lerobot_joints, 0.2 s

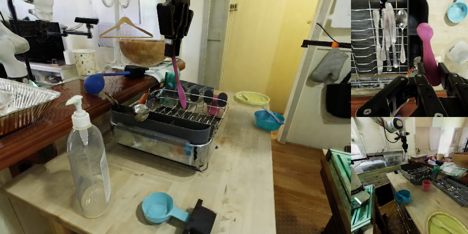R joints 14 5 4 -100 -1 112 18, 587 192 334, 10 3 -99, -2 100 3, 22. Camera 388 611 396, 36 -82 -44, -91 -42 4
{"j1.pos": 14.4, "j2.pos": 4.6, "j3.pos": 4.1, "j4.pos": -100.3, "j5.pos": -1.0, "j6.pos": 111.6, "j7.pos": 17.6, "grip.pos": 26}

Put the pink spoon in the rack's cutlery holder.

{"j1.pos": 14.8, "j2.pos": 3.2, "j3.pos": 4.2, "j4.pos": -103.6, "j5.pos": -3.4, "j6.pos": 114.1, "j7.pos": 18.9, "grip.pos": 0}
